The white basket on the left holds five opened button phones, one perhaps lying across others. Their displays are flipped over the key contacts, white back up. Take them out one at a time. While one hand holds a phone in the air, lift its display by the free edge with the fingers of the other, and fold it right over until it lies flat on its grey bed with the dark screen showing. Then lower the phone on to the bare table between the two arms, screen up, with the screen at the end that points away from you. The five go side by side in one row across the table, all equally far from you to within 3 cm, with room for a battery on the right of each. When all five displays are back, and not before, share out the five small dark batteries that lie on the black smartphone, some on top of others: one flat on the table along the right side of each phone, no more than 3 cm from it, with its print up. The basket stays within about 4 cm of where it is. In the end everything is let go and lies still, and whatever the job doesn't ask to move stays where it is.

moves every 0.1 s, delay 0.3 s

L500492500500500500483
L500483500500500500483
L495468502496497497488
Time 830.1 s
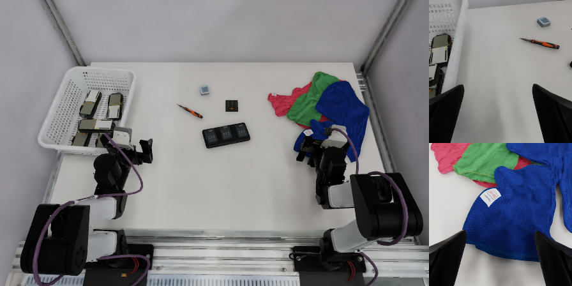C560 R579730382512531594599506486084 L432713380515508598599501484085

L489453507493494493500
L475454513482486485500
L463470513469479478500
L454500511458472473500
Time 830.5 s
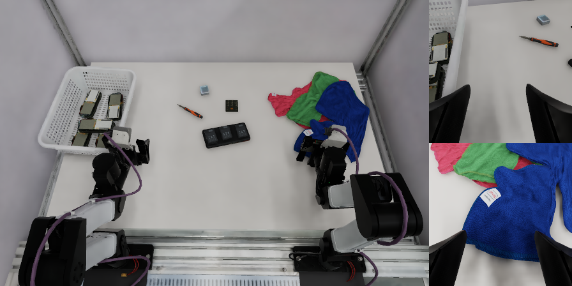C560 R579730382512531594599506486084 L432707379515509598599500485068

L452519507453468470500
L453530503453464469508
L453528500456461470508
L451519499460456472506
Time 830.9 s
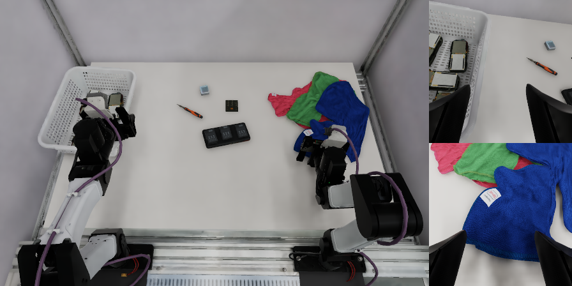C560 R579730382512531594599506486084 L420693387498530595597479508068

L450512499462453475500
L448512499463449478500
L447515496463447480500
L447521492462445484500
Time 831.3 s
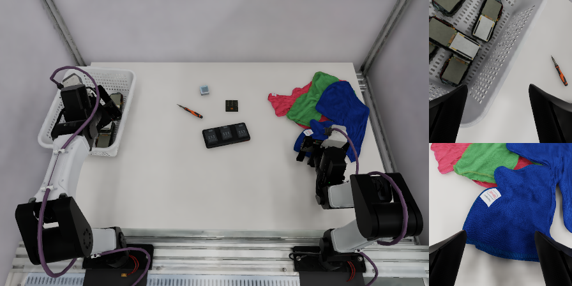C560 R579730382512531594599506486084 L406698391480567571578467553076

L447524489462444488500
L457524485467452492500
L468523479471461496500
L479522484479475498500
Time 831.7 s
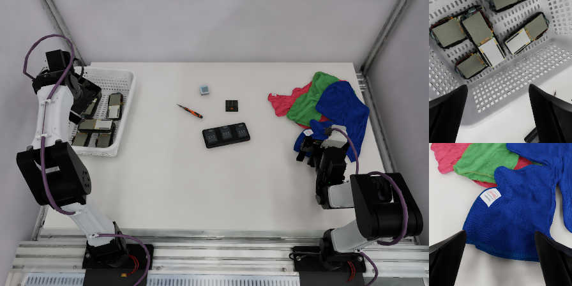C560 R579730382512531594599506486084 L390702399469589534537479590076

L483517498486485500500
L484519508491491501500
L485523510493494502500
L488524500493496502500
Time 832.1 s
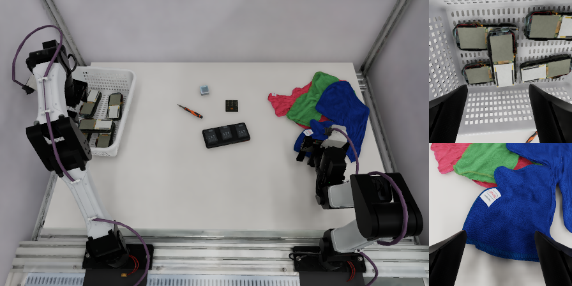C560 R579730382512531594599506486084 L382710401468594506509496600076

L491520492494497502500
L493509489496497502500
L493501491498497503500
L491488495501497504500
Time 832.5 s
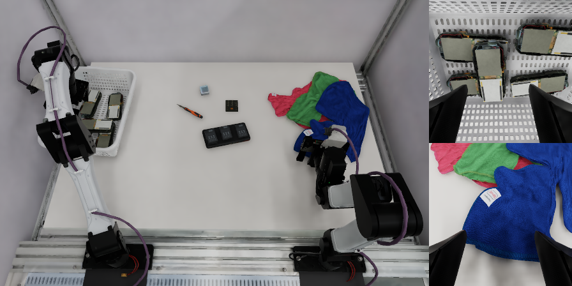C560 R579730382512531594599506486084 L380718406469595502507501600076

L491484496502497504500
L492484494501497504500
L492484494501497504500
L493484495501498504500
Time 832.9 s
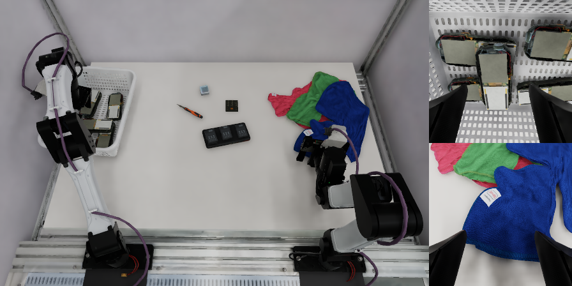C560 R579730382512531594599506486084 L380723405470595499507504600076

L495485496501498503500
L497486498
L499490499
L501495499
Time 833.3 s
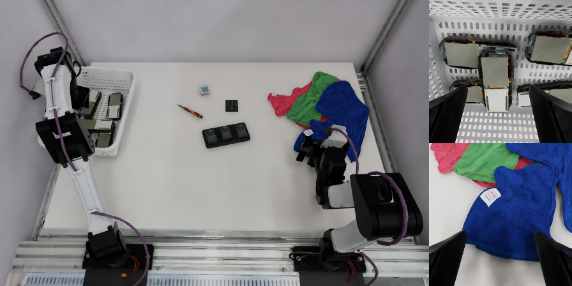C560 R579730382512531594599506486084 L378721405467594498504503600076

hold
L501502499
L501503500
L501503500
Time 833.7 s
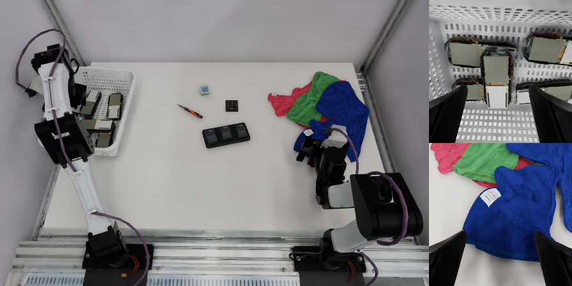C560 R579730382512531594599506486084 L378718404466594499503502600076

L501503500
L501503500
L501503500
L501503500
L501503500
L501503500
L501503500
L501503500
L501503500
L501503500
L500508499
L499513498
L499520497500499500500
L496518501503499501500
L494506506506499502500
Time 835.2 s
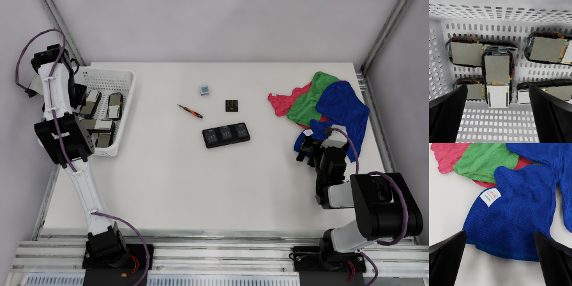C560 R579730382512531594599506486084 L378721403467594496503505600076

L493500510507499502500
L493500511507499502500
L496504507505499502500
L497506505504499501500
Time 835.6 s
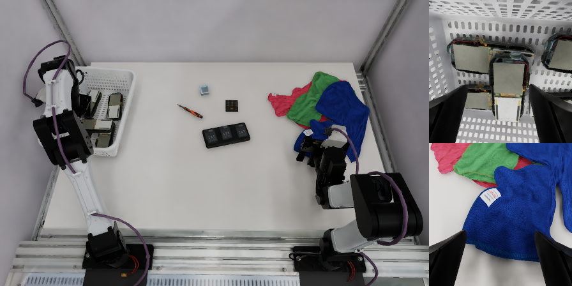C560 R579730382512531594599506486084 L379728401468594494503507600076

L497503505504499501500
L496500507505499501500
L497500506505499501500
L497499505504499501500
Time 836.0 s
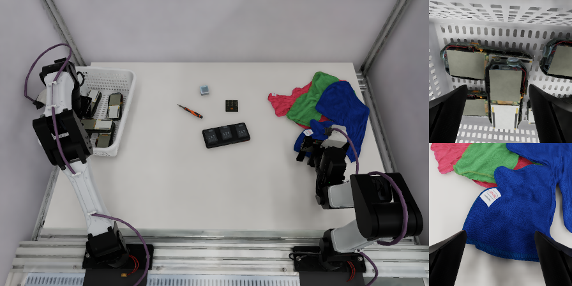C560 R579730382512531594599506486084 L378731401467594495503507600076

L497498505504499501500
L497497506504499501500
L497497505504499501500
L498496504503499501500
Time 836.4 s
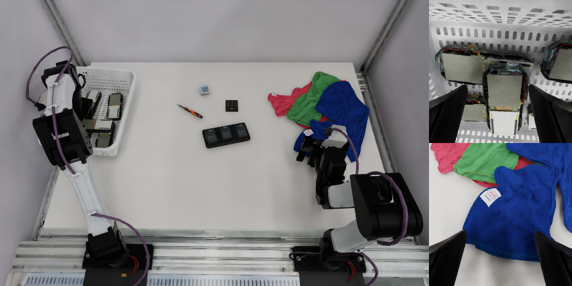C560 R579730382512531594599506486084 L378733401467594495503506600076

L498495503503499501500
L497493504503499501500
L497493504503499501500
L498493504503499501500
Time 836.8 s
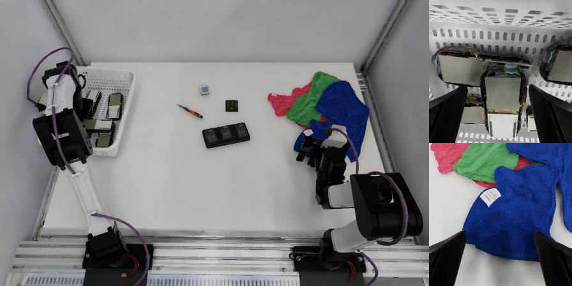C560 R579730382512531594599506486084 L378734402467594496503506600076

L498493504503499501500
L498494503503499501500
L498495502
L499498501
hold
L500504499
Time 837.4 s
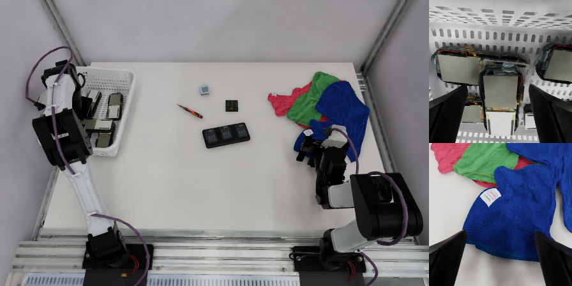C560 R579730382512531594599506486084 L378732403466594498502503600076

L500504498
L501504498
L501504498
L501503499
hold
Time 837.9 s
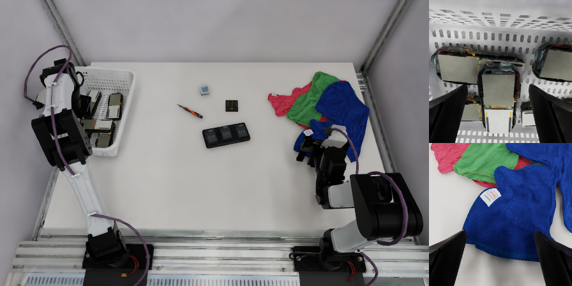C560 R579730382512531594599506486084 L377732403466594499502502600076

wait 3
L500504500
L500506500
L500506500
L500505500
L500504500
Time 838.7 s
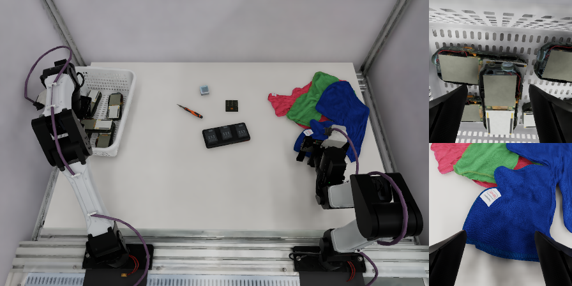C560 R579730382512531594599506486084 L378732403466594498502502600076

L500503500
L500503500
L500503499
L500503499
L500503499
L500503499
L500502500
L500502500
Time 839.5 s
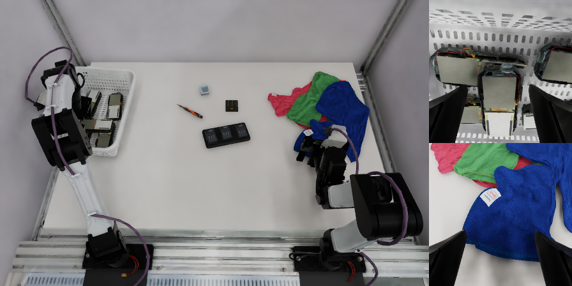C560 R579730382512531594599506486084 L378733403466594498502502600076

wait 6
L500501500500501500464
L500502500500501500464
L500501500500500500473
L500502500500500500487
L500502499499500500487
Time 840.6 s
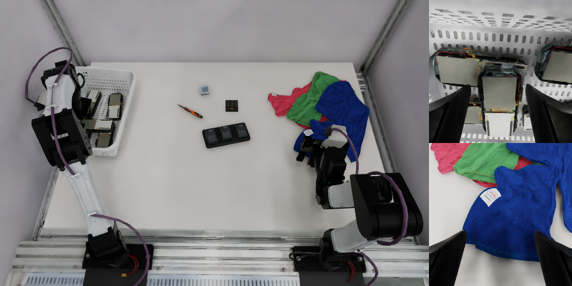C560 R579730382512531594599506486084 L378733403466594499502502600054

L500501499500500500487
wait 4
R499500500 L500499499
R499499500 L500497499
R483491497501499506500 L501481499
R467482494502498511500 L500464499
R443476489503497519500 L503441493
R430475485504498526500 L506425487
R424483482501500531460 L512421472500500500490
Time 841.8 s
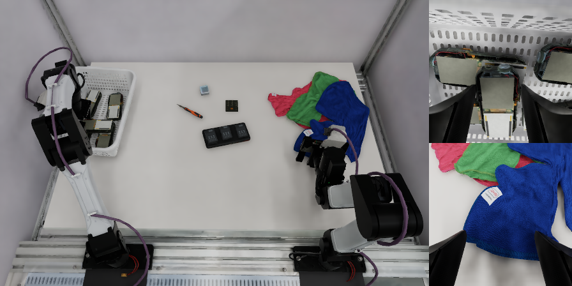C560 R575729382508532594599508489084 L378732403466594498502503600054

R423490482498501533460 L517417460499500500490
R425489484497503535460 L519425463
R424481488498505537460 L518431471504501501490
R423478491498505538460 L536445475505503500490
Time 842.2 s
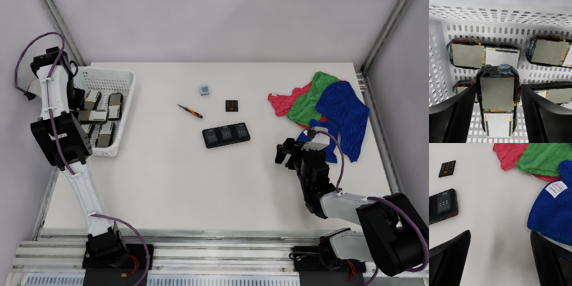C560 R550723375490530595595531501046 L378716400466594498502503600054

R422479491497505538474 L557458476503505498490
R422480492495504538500 L581470476502507497490
R420478492495504539500 L594474479503508496490
R418474493494503540500 L596480478504507495490
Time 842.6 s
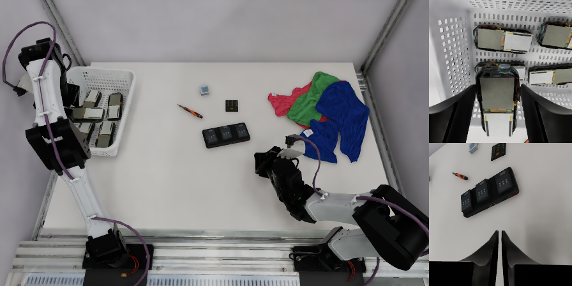C560 R523719368475529592581559503000 L384703392466594499503503600054

R417473492494502540500 L592481478504505495490
R426475495493502537500 L588491478504504494490
R435478497493502534500 L586499478503503494490
R457483507495503525500 L577520478502502495490
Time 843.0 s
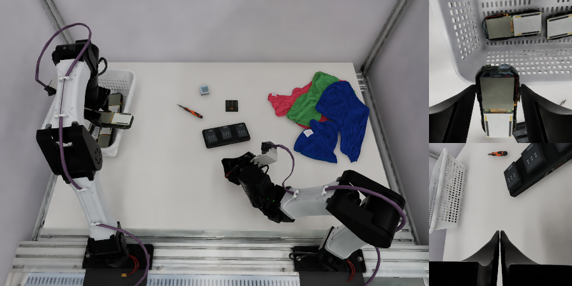C560 R497717362463528589560580499000 L412699386468595501516505599054

R473486514497504518500 L569533482503501495490
R485490519499504511500 L553537489504499495490
R488491521500503508500 L541533497506498495490
R491492520501503506500 L527517505508497495490
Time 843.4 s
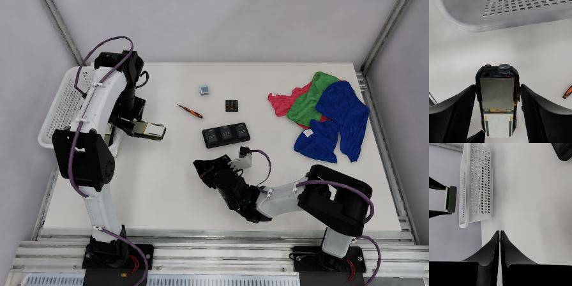C560 R481715361456525586540591493000 L436707379470595499525508597054

R494493518501502505500 L517506507508497495490
R495492513501502505500 L511496506507497496490
R495491509501501504500 L509492503506498496490
R496490508501501504500 L508489500504498497490
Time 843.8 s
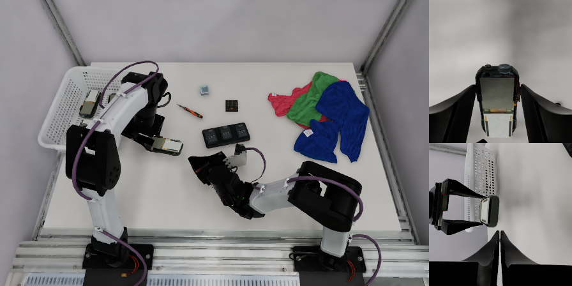C560 R478716365457525587537592492000 L444719377471596500524507597054

R497491508501502504500 L507488498503499497490
R497491508501502504500 L507487498503499497490
R498491508501502504500 L507487498503499497490
R498492507501502504500 L507488498503499497490
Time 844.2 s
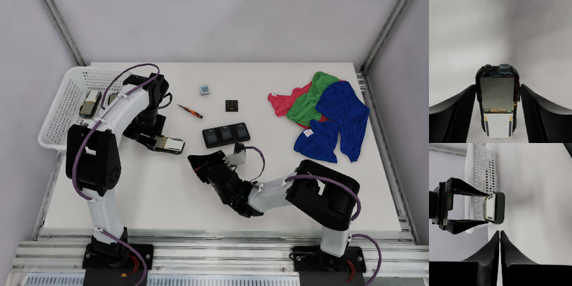C560 R478716365457525587537593492000 L445720378471596502523505597054

R500496505 L506490498
R500499502 L504494498
L501498498
hold
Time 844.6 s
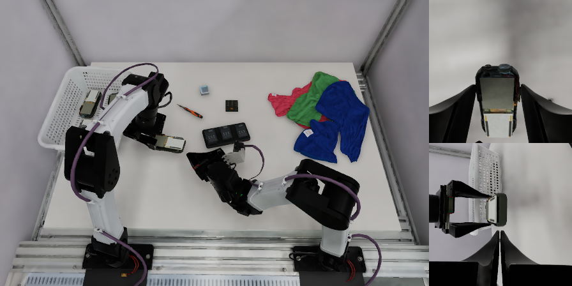C560 R477713367457522587534594492000 L446717378474596505522501597054

hold
hold
hold
hold
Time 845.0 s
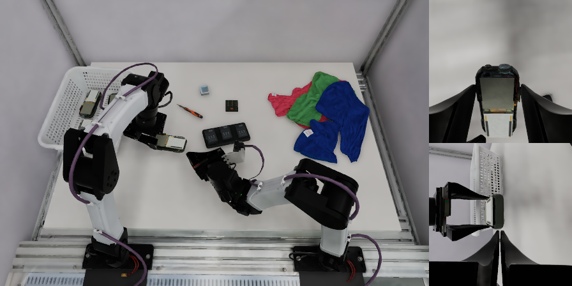C560 R477713367457522587533594492000 L447717378474597505522501597054

hold
hold
hold
hold
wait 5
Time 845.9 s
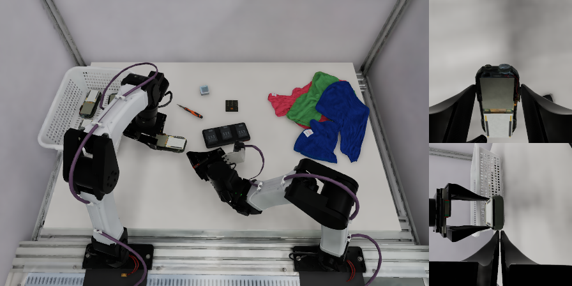C560 R477713367457522588533594492000 L447716378474597505522501597054

hold
R500499501
R500498501
R499498501
R499498501
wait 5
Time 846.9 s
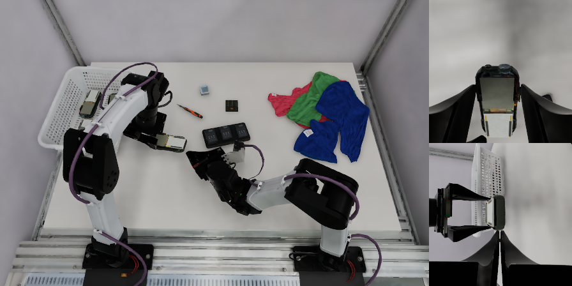C560 R477713367457522588532594493000 L447716378474597505522501597054

hold
hold
hold
hold
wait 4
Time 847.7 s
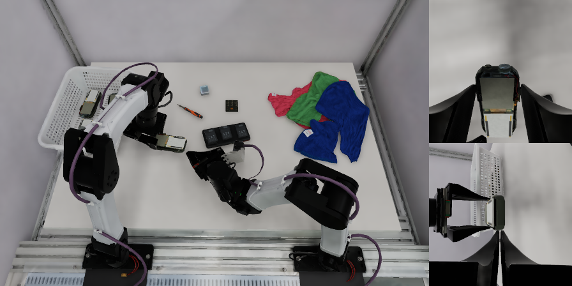C560 R477713367458522588533594492000 L447717378474597504522501597054

R503499503 L509500497500504500490
R505498507500501500500 L519500495500507500490
R507499509500502500500 L527500492500510500490
R507499508 L532500490500511501490
R503498504 L522500492500508500490
R500498500 L515500494499505499490
R498496498 L511501493498503497490
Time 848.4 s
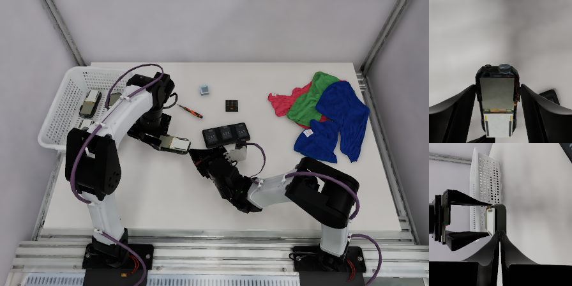C560 R479714370460523589533594491000 L451717377473596507529501596054

R498496498 L509501493497502497490
R498496498 L509501493497502496490
R497496498 L509501494497501496490
R497491498502499503500 L509501493497501496490
R497485498502499505500 L509501493497501496490
R496481499503500507500 L508501493497501496490
R495477499503499509500 L509501493497501496490
R494474500504499510500 L508501494497501497490
R492470500504499512500 L507501494497501497490
R489467502505500513500 L507501494497501497490
R487464503505500514500 L507501494498501497490
R482462506505501513500 L507501494498501497490
R477460508505501512500 L507501494498501497490
R472461510505502511500 L507501494497501497490
R469469510504502508500 L506501494498502497490
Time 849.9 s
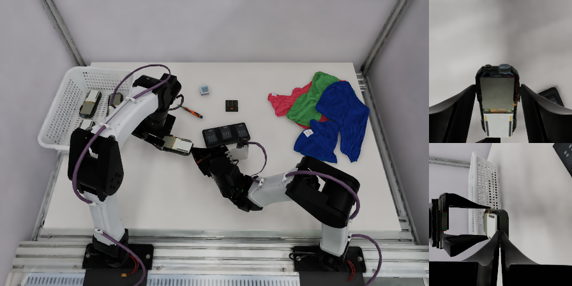C560 R480714371462523589534594490000 L452716377471595509530500595054

R475498506500503499500 L496500501
R477522505497504492500 L489500505502500504490
R480537505495505487500 L488500506503499505490
R482541505494505486500 L489500506503499505490
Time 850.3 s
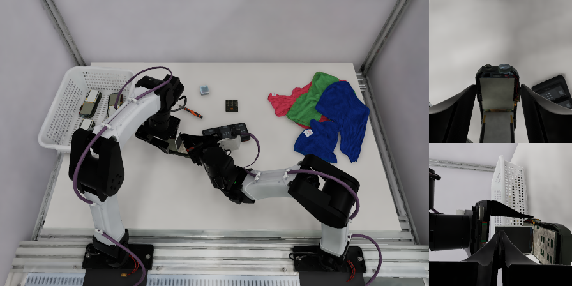C560 R471698376460512591521598497000 L457717374479598505532502595054

R488541504495506486500 L491500505503499504490
R492540502496506487500 L493500504502499503490
R498538499497505490500 L495500503
R501536497498504492500 L497500502
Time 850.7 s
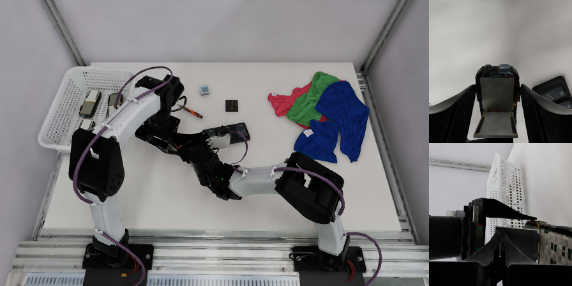C560 R464704378464518591528596493000 L456716375476597506533502594054

R503529497498503493500
R502524497499502495500
R502519496499502496500
R502517496499502496500
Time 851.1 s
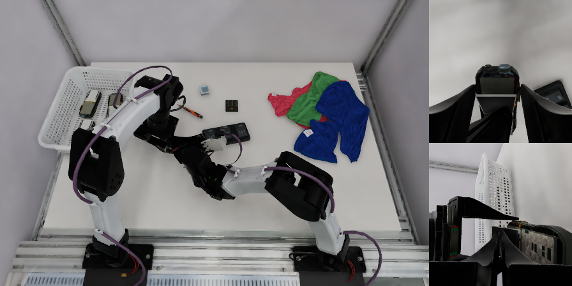C560 R464710379467521592533594490000 L455716375474596507532502595054

R502507496499502496500
R503498496499502496500
R512493492499502495500
R520486489499502495500
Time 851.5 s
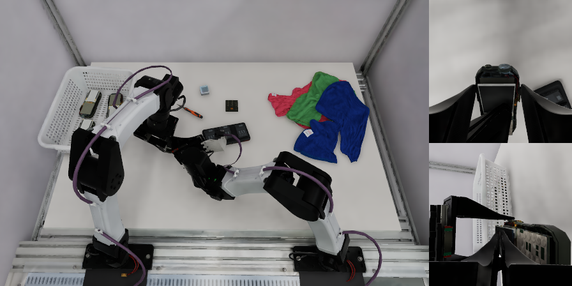C560 R464711379467521592533594490000 L455716376474596507532502595054

R533481484500502496500
R543485481500502496500
R544495481499502496500
R545502482499502494500
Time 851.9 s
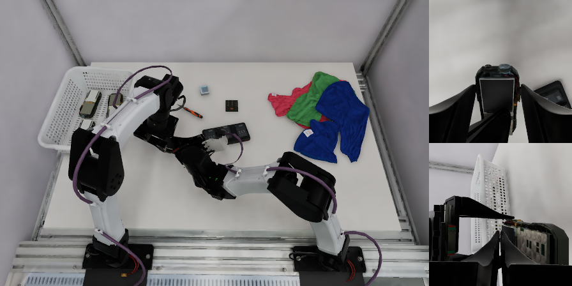C560 R467707377467523592535593490000 L455716376474596507532502595054

R544505483499501493500
R543505484498501493500
R537503488499501494500
R531503490499501494500
